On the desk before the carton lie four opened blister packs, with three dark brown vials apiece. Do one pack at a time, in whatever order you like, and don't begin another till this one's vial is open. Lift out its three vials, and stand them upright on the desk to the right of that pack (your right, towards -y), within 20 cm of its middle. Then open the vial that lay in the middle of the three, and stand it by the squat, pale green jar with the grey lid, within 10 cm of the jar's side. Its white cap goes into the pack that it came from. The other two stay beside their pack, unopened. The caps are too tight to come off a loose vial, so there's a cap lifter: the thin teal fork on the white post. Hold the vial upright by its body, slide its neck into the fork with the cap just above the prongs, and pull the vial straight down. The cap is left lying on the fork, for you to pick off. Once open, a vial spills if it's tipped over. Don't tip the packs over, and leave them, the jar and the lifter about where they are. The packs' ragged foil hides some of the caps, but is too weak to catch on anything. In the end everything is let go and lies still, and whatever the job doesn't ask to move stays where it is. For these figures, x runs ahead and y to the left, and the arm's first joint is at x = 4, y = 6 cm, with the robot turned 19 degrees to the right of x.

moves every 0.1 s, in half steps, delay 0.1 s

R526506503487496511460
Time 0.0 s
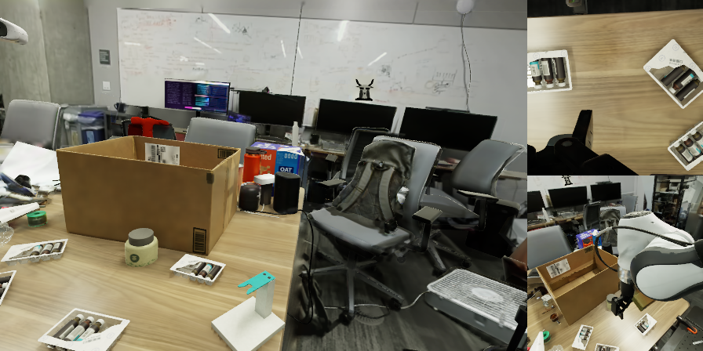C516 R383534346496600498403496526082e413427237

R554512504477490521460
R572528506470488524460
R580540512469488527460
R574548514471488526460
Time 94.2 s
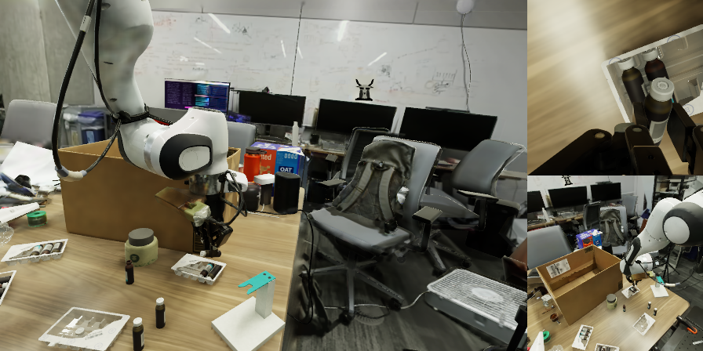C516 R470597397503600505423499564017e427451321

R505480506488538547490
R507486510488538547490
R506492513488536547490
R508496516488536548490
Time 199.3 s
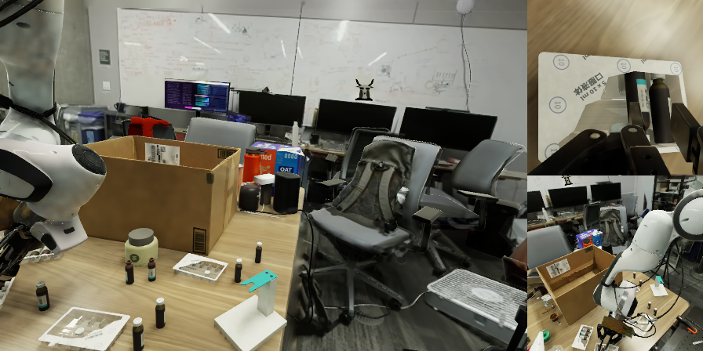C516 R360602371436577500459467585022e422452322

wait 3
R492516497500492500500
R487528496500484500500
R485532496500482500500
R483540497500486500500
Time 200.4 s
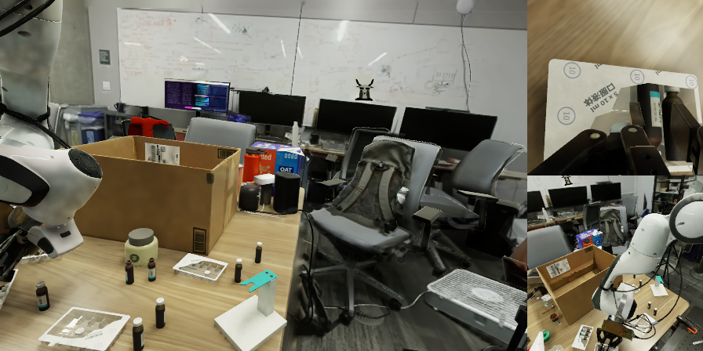C516 R358605369437577496455468583022e421454324

R498522510503494501500
R498520510503494501500
R498520510503494501500
R499518507
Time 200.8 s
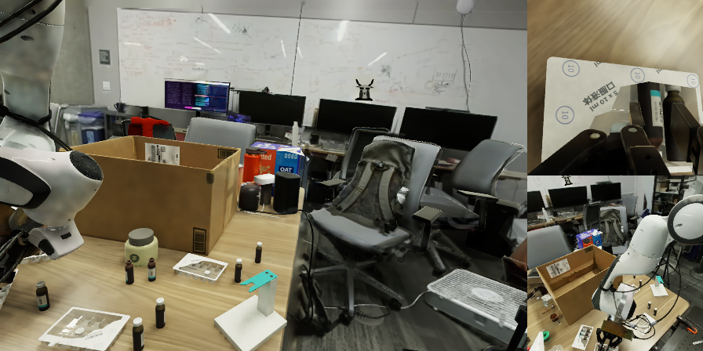C516 R358606370437577495454467583022e421455325

R498516505
R499510503
hold
hold
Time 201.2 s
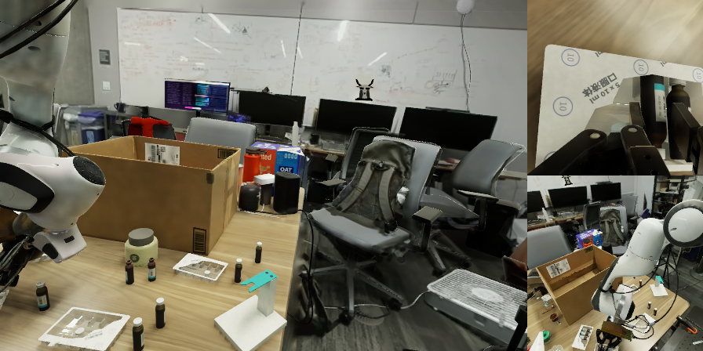C516 R358609370437577495453467582022e421458326

R497498499
R496502496
R496506496
R498510496
R499514498
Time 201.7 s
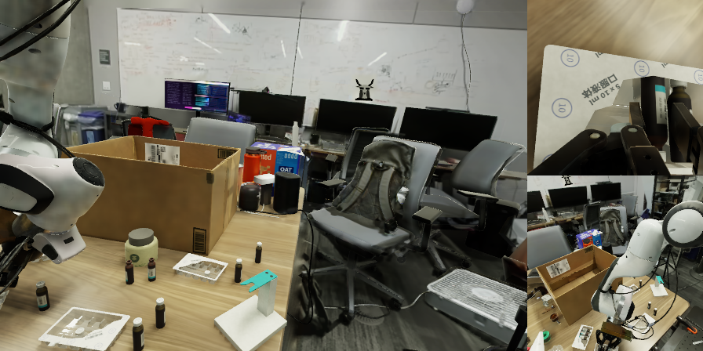C516 R357610370436577494452467581022e421458327

R500518500
R501514502
R501510502
R503506501
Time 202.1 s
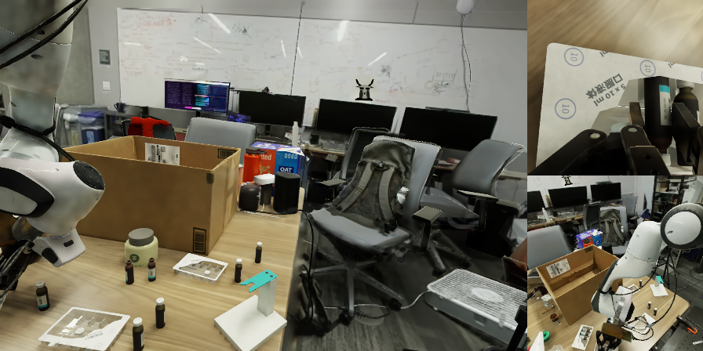C516 R357611370436577494452466581022e421460328

R502508499
R502508499
R502508499
R502506499
R502506499
R502506499501502497478
R502506499501502497478
R502506499499502498480
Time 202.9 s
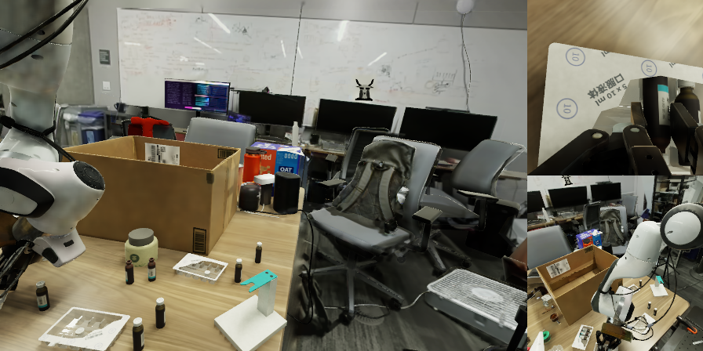C516 R357611370436577494452466581018e421460328

R502506499499502498482
R504484489499502498482
R504464480499502498482
R504448480
R504432480
R507420487500506491490
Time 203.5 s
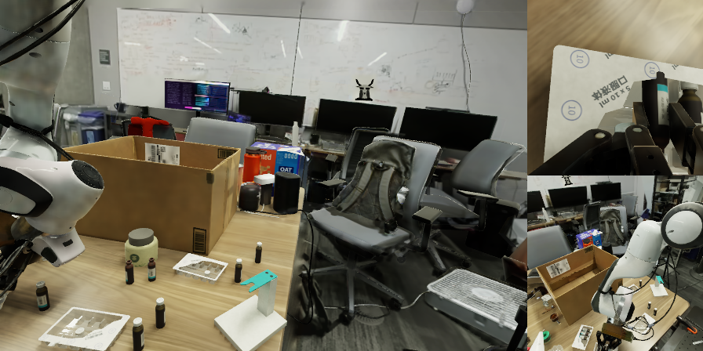C516 R357610369437577494451466581017e421458327

R511416490500512482490
R517422494500518469490
R521430492499522458490
R526438494501522453490
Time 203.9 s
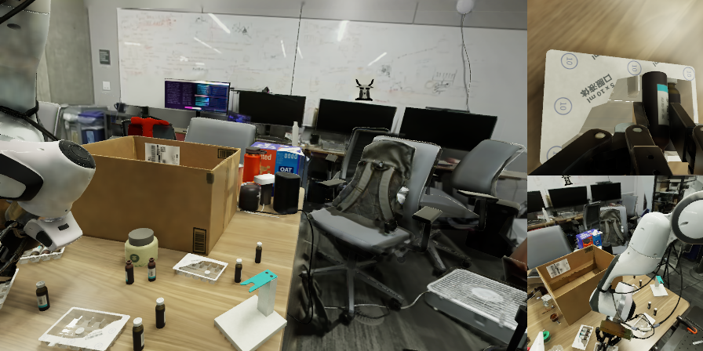C516 R359604371444583499453470583017e417452322

R533444495500522451490
R539450498502524450490
R546452502502526450490
R548456503502526450490
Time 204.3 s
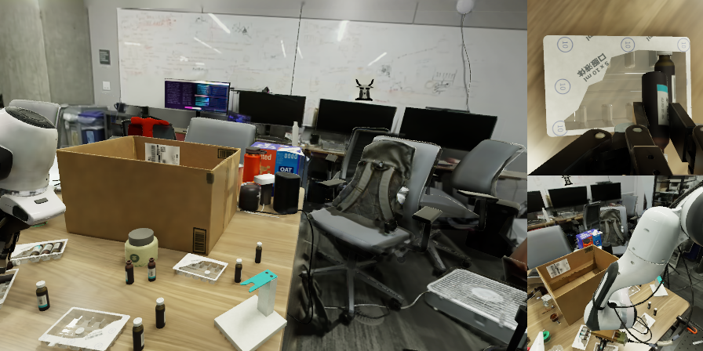C516 R363599373467594504455480587017e405445313

R547460501501528453490
R549464500502528454490
R550470497500528455490
R552478496499530453490
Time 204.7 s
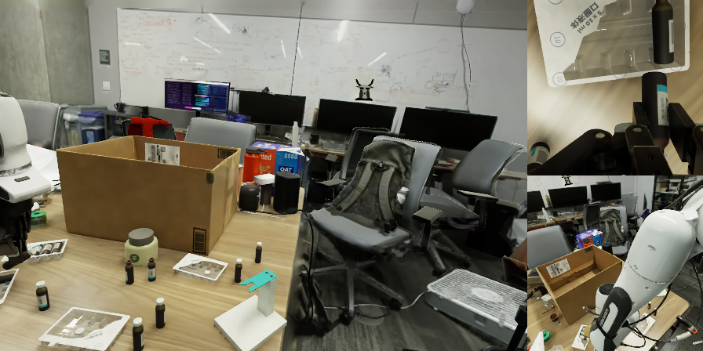C516 R370596377493599510460488591017e390443304

R555486499498530452490
R555496504498530452490
R557504512499530449490
R559510515500530446490
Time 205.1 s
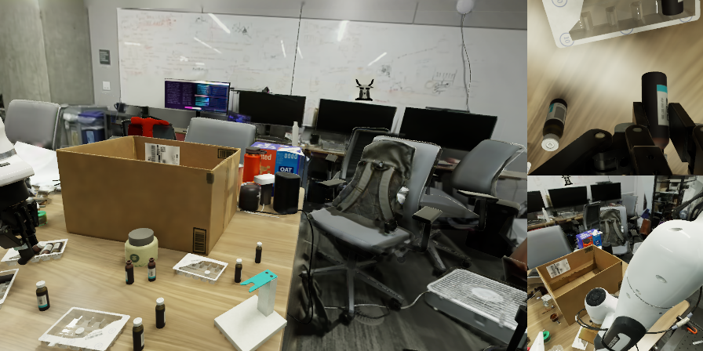C516 R376593378517598511470495595017e376445294

R563512518502530445490
R561514519501530444490
R563516518501528444490
R561516519503528443490
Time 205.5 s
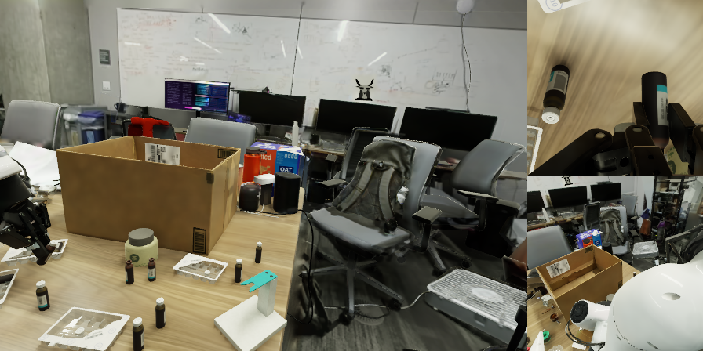C516 R382594381540591508481500598017e363454290

R561518519503530443490
R559518515502530441490
R556518514504530440490
R552520514504528440490
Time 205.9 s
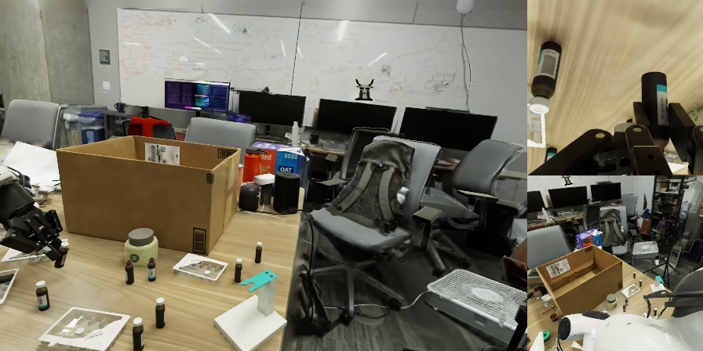C516 R388597383562579503492502600017e352469289

R549520513504528440490
R540524509504522453490
R533528508503516470490
R529520504500512482490e505538533
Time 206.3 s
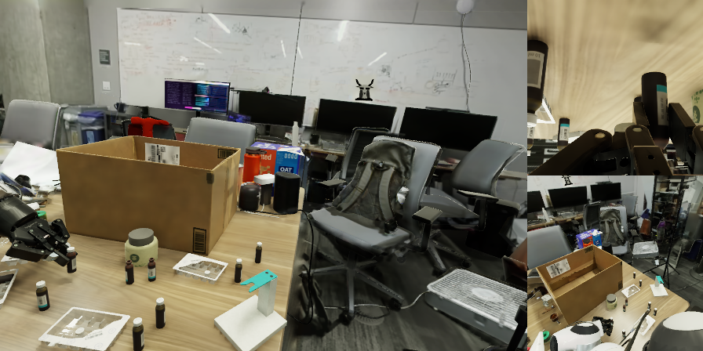C516 R391601385578562498501501600017e346485291

R525514496500512491490e513514534
R521510492498514496490
R517508489498514496490
R518508487496512497490
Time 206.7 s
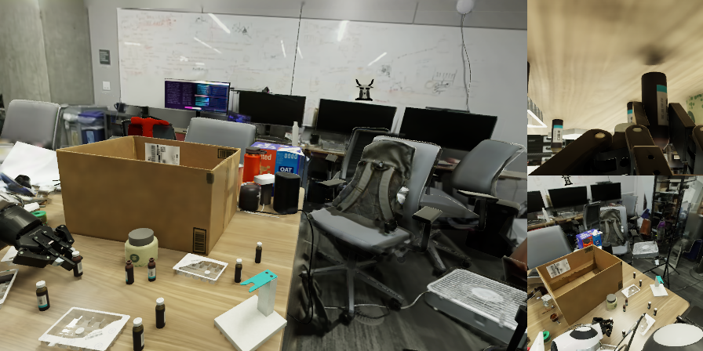C516 R392605387581558499501499600017e345492292

R517508485496512497490
R519510484496512497490
R519510484498512496490
R520512486498512496490
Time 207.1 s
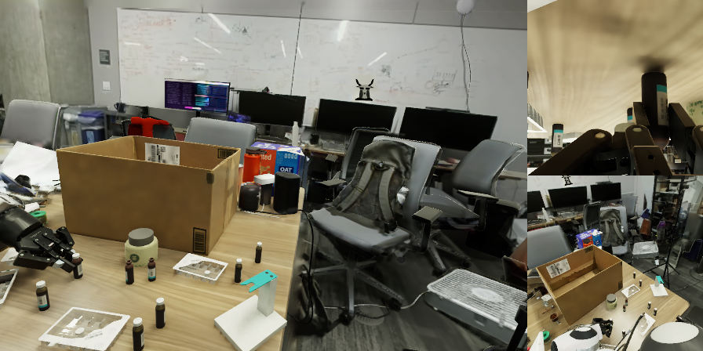C516 R392607387581559499502500600017e345493293

R520508486498512496490
R518506487496512497490
R518506487496510497490
R517506485496510497490
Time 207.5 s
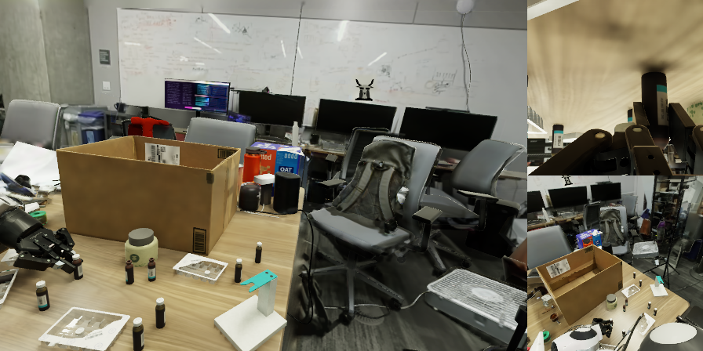C516 R392607387581558499502500600017e345493293

R519506484496510497490
R519506484496510497490
R515506486497510499490
R513506485498510501490
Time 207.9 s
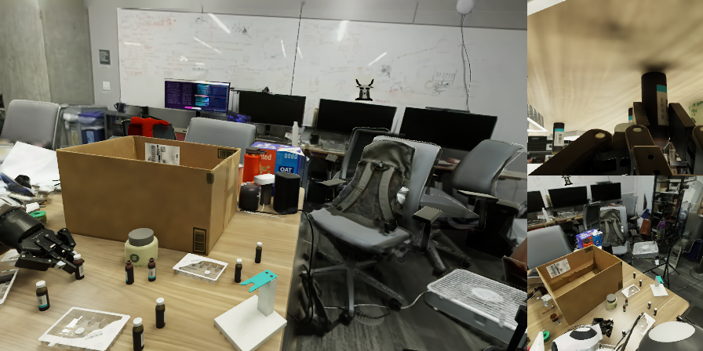C516 R393607387582557498503500600017e345493294

R511506486498510501490
R507506487498508501490
R503506487498506501490
R499506489
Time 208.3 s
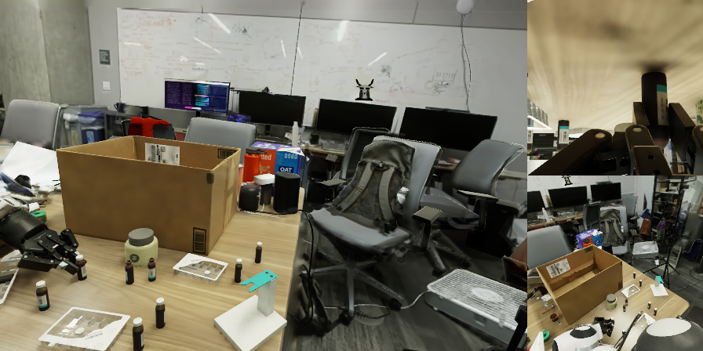C516 R395607387583556495506500600017e346494295

R497506490
R497506490
R497506490
R496504493499502503515
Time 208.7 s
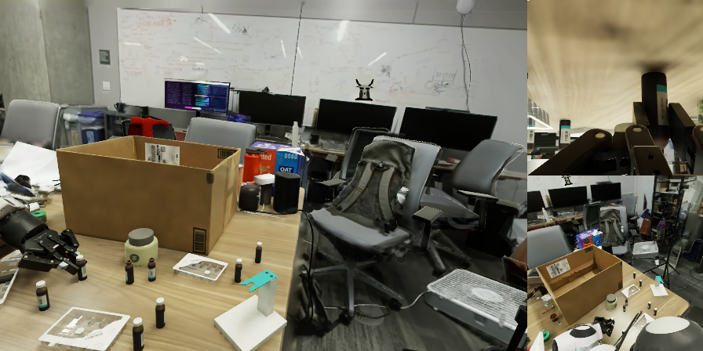C516 R395607387583556495506500600017e346493296

R497502495499502503515
R498500496499502503515
R501494502499500503509
R483474506
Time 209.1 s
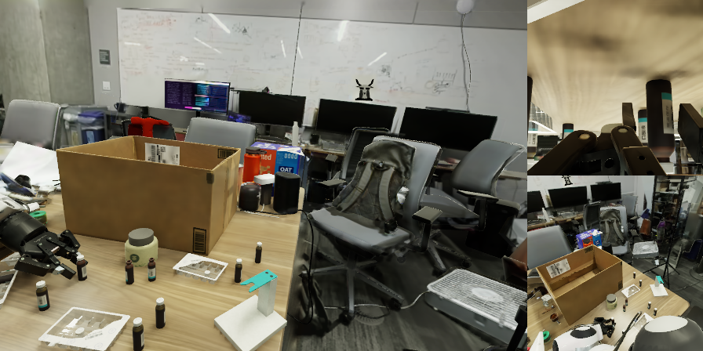C516 R395608386582556494507501600032e347493296

R463458507
R451448505504494507500
R445442498505488511500
R445446488509478518500
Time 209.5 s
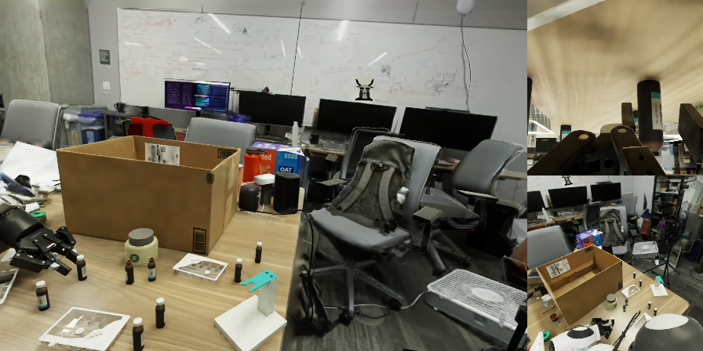C516 R390607387581559495506500600032e347492296

R445454479513468525500
R442464464514462529490
R441468454515458530490
R437470446515458530492
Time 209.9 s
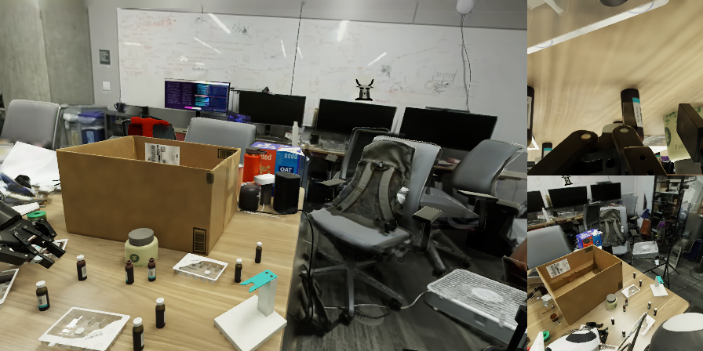C516 R379604388573568511492493599026e345483288

R435472445515458530500
R436474447516458532500
R442476451515460530500
R462476461512470523500
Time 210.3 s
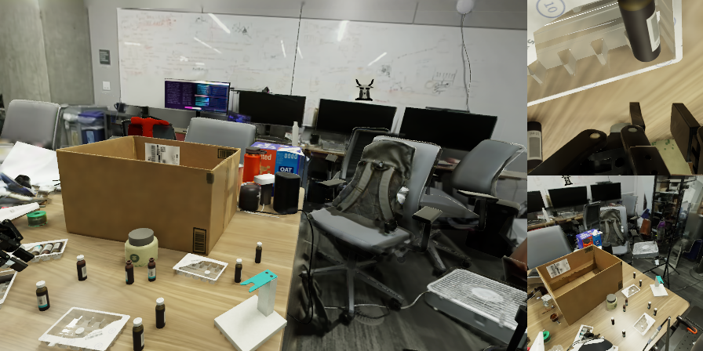C516 R366604382556577531474482595022e345475277

R472476467510474520500
R477478476512478519500
R479478479511478517500
R483480479510480515500
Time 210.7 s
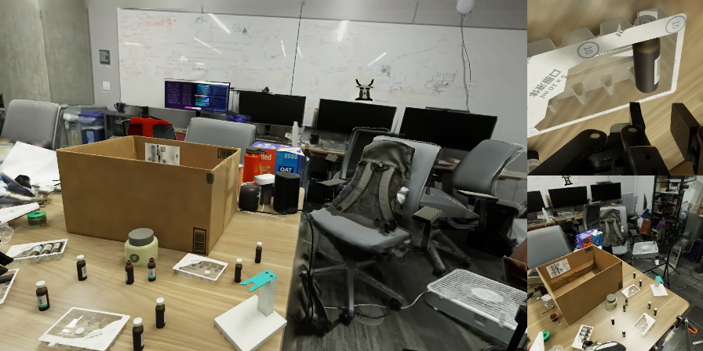C516 R359604378543580541464473589022e345471271

R486482480509482513500
R488484481507482514500
R489486483506484513500
R492486484506484513500
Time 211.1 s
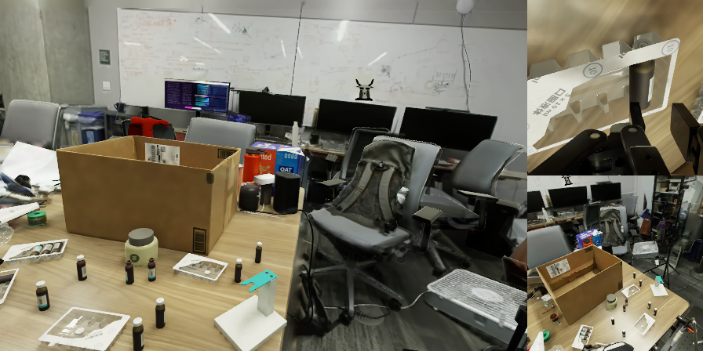C516 R355604377533581548458467585022e345471269

R490486485508484512500
R496484487507486510500
R502482490505490506500
R507482492504494503500
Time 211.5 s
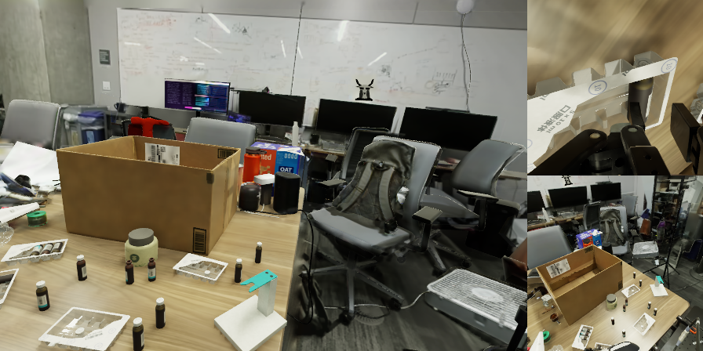C516 R353605375525582552455463581022e345471269

R509480496
R507480496
R507480496
R509480496
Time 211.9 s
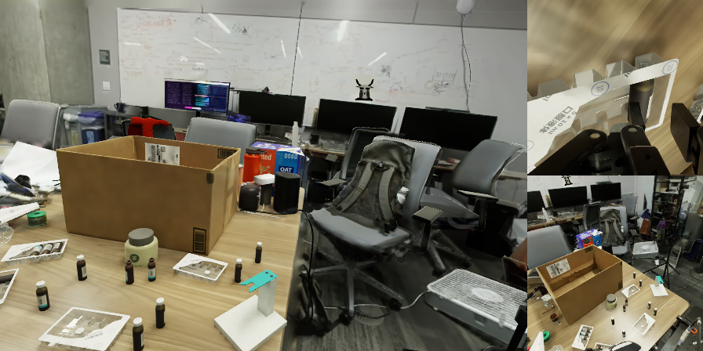C516 R353605375523582552455462580022e345471269

R507482496
R504486498
R502492499
hold
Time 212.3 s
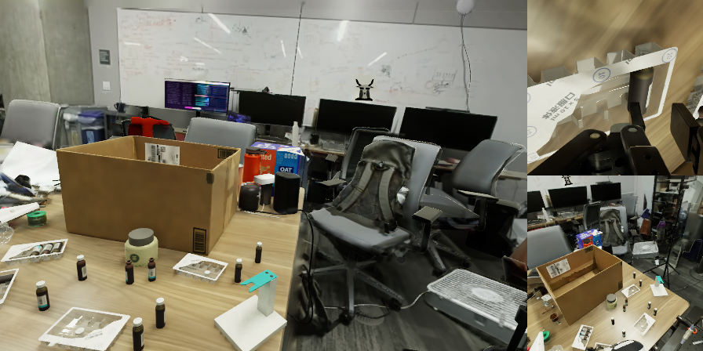C516 R354603374523581553454461580022e346470268

hold
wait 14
R499518507
R501530511
R499536512
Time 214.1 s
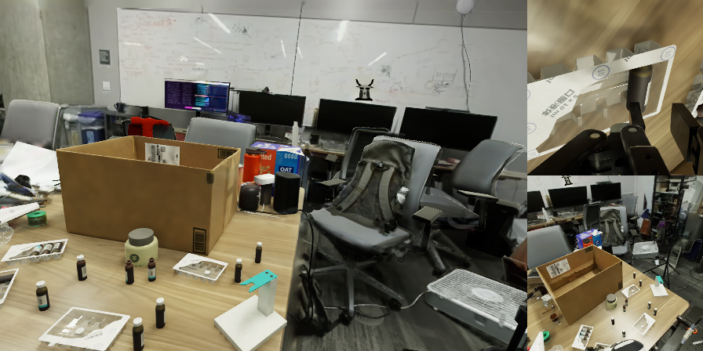C516 R354603374523581553454461580022e346470268

R500538509
R499536507
R497530504
R496522502
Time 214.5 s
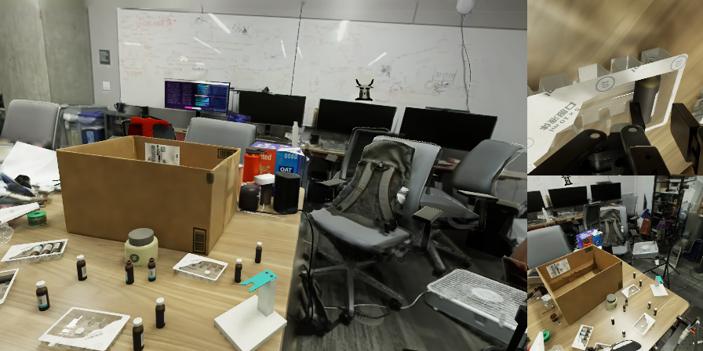C516 R354607376524581553453462580022e344473270

R496516500
R496510500
R495510498
R496508497
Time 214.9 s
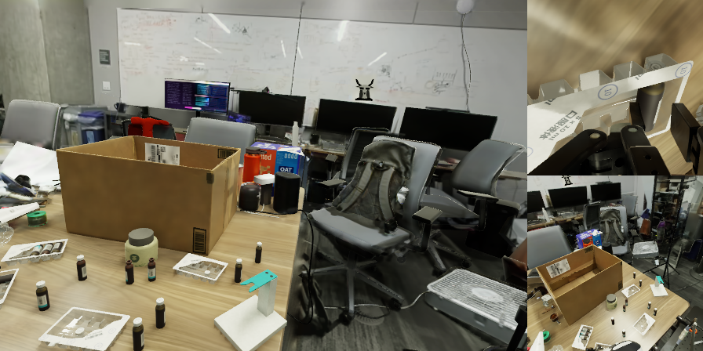C516 R354608376524581553452462579022e344475270

R499506498
hold
hold
hold
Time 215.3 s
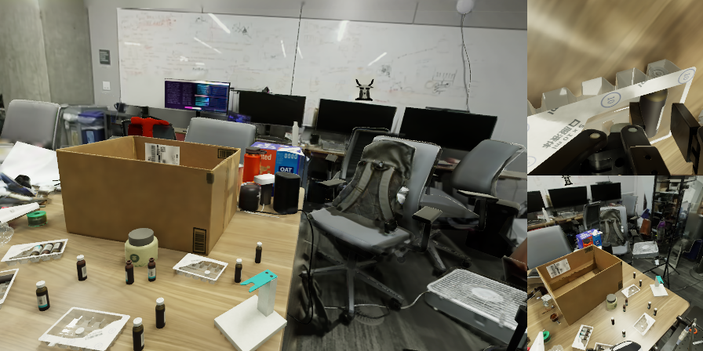C516 R354609376523581553453461579022e344475271

hold
R500504500
R500508500
R502512499
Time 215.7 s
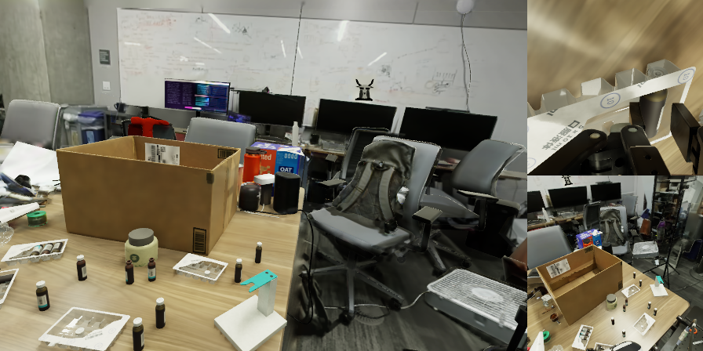C516 R354609376523581553454461580022e343476271

R503514501
R503514501
R503514501
R501510502
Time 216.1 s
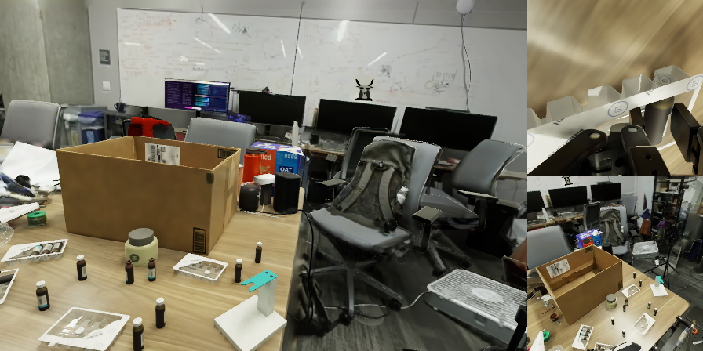C516 R354611376523581553454461580022e343477271

R500508500
R500508500
R502508499
R502508499
R501508497
R501508497
R501508497
R501508497500502500478
R501508497500502500478
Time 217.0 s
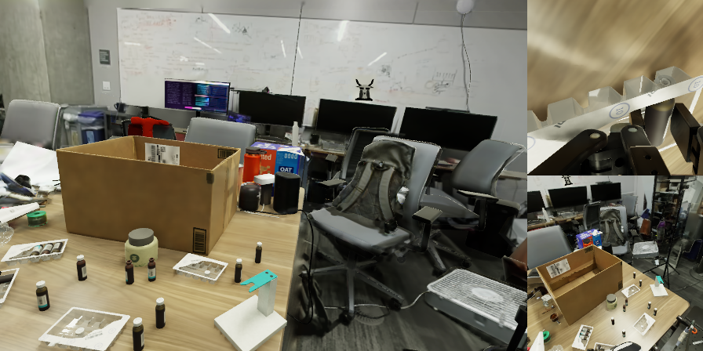C516 R354611376523581554454461580021e343477271

R501506497499500498480
R501506497499500498482
R501506497499500498482
R501506497499500498482
R501506497
R501506497
R501506497
R501506497
R501506497
R501506497
R502486486
R502466477
R504448476
R504432476
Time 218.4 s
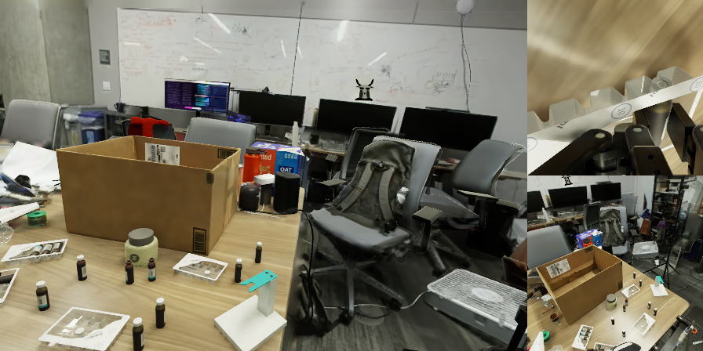C516 R354611376523581554454460579017e343477271

R507424479490494498490
R511426477482486496490
R517436476469476491490
R521444476460468491490
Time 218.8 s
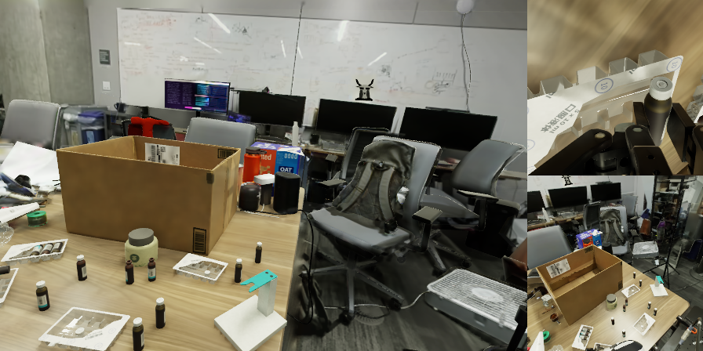C516 R353605375521582554451461578017e346471271

R525450479453464492490
R522454478452462493490
R520454477450460494490
R516454474450458494490
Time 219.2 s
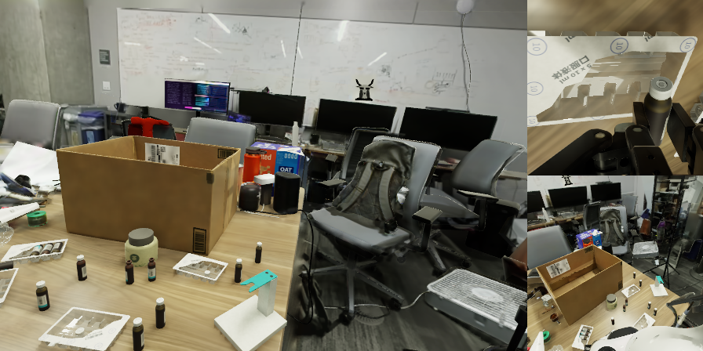C516 R356602375518589541438478575017e357458283

R514456475453456495490
R516454479454456494490
R521458480456454493490
R524462481457454490490
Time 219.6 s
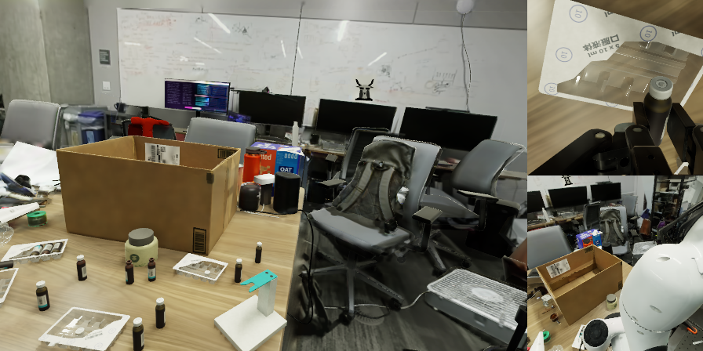C516 R358599373514596522425496566017e375447296

R526466480459454489490
R528472479459454489490
R529478477457454490490
R529482477455454491490
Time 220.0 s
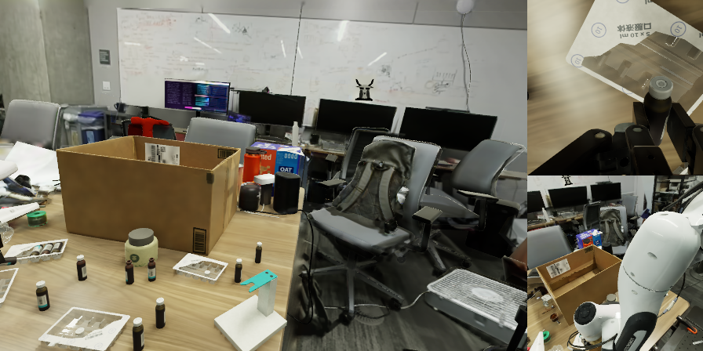C516 R361596372515599506413510549017e387443303

R531484478455456491490
R530484480455456491490
R531488482455456491490
R530494483455456491490
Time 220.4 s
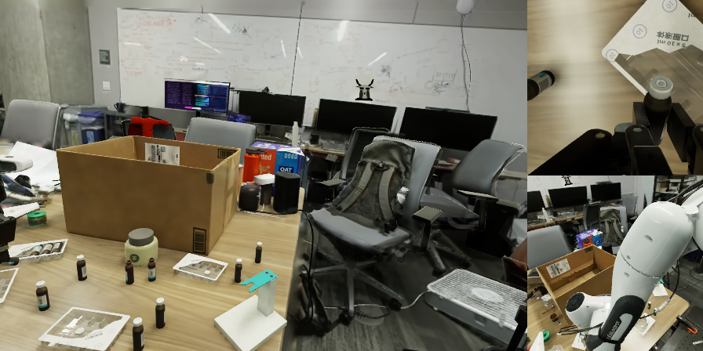C516 R365594371518598490406521527017e392444306

R530500483455456491490
R530502485455456491490
R530504485455458491490
R530504487454458489490
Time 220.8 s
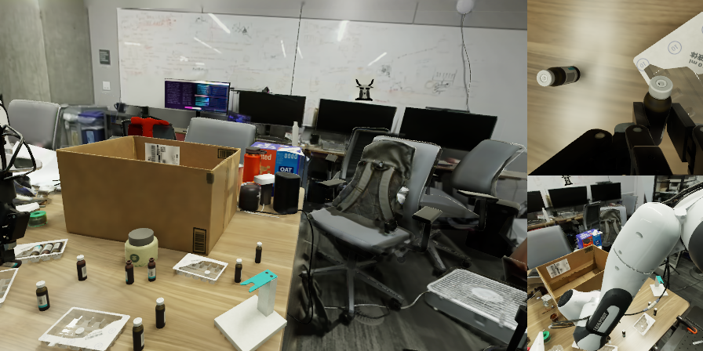C516 R368593369525593475404527503017e392447311

R530504489454458489490
R531504491454456489490
R535504494456456488490
R538504496456456488490
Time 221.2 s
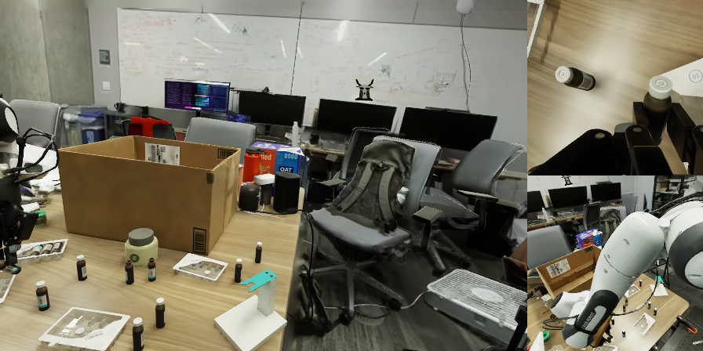C516 R371594367533586461406527480017e390453316

R540504500458454488490
R539504503457454486490
R539504503457454486490
R538506504457454486490
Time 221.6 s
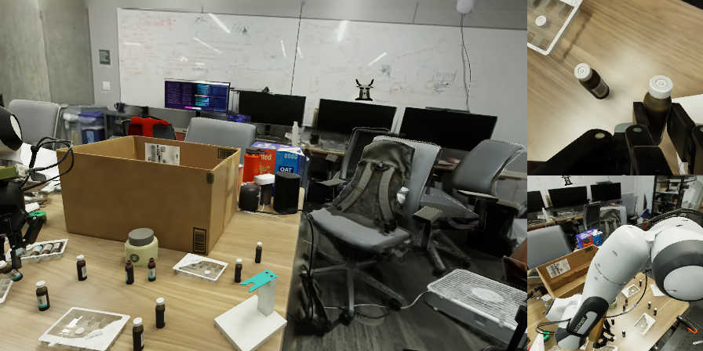C516 R374596366544576453413523456017e388461321

R536506504457454486490
R537506506457454486490
R533504508459454485490
R531504509459454485490
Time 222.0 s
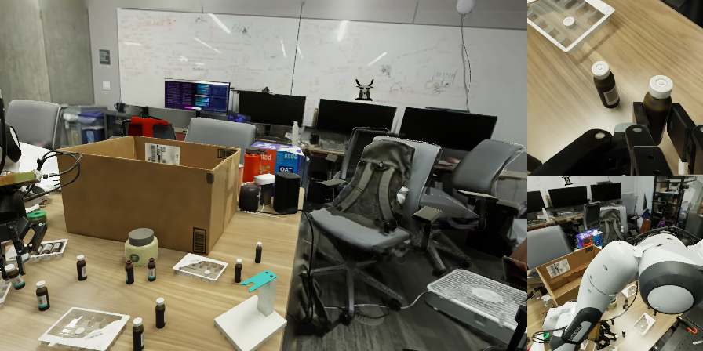C516 R377598364556565448424514436017e384471326

R530504510461454484490
R526504512460454482490
R521510512471464483490
R516514514482476487490
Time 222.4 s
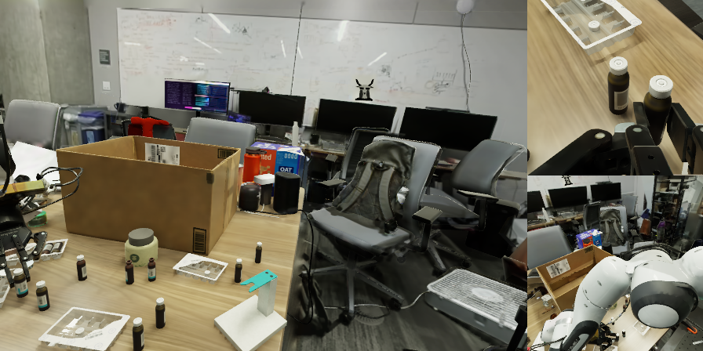C516 R380601364567553449438502421017e381481328

R514506515492484488490
R517498516495488489490
R517494516496490488490
R518490513499490489490
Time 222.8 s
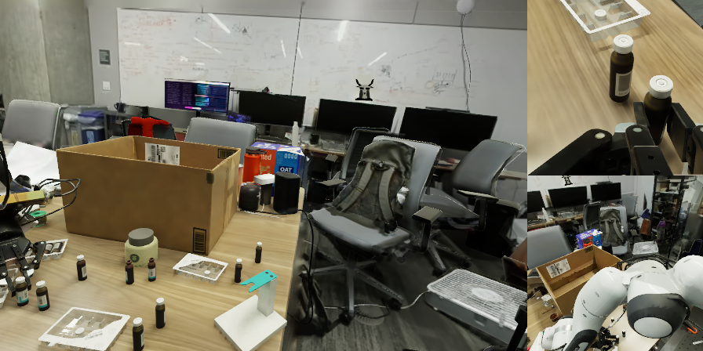C516 R380606364570550449442498419017e379487329

R518492513499490489490
R518496513499490489490
R518500513499490489490
R518506513499490489490
